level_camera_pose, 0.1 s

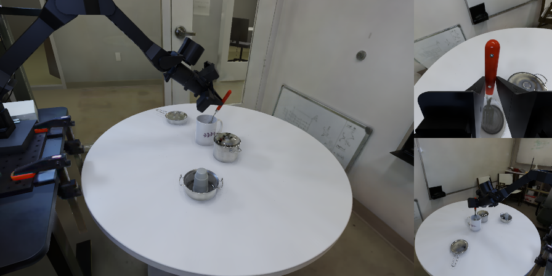R 65 287 737, 81 56 17, 7 20 -98, 13. Camera 465, 4 51 86, 100 -7 0
R516572434581556517507520402013

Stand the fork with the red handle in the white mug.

R516574434581557517506520402000
